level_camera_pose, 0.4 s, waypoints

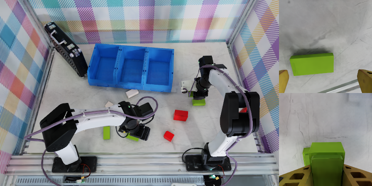R 267 874 496, -9 99 14, 1 -14 99, 31. L -39 900 296, 9 100 1, 93 -8 -35, 85. Camera 950, -2 87 50, 100 2 0
R567719374491599514501486599031 L490725324509600501593492465085

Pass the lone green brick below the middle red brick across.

R572722370497600501497499600000 L486728323500600500595500468085
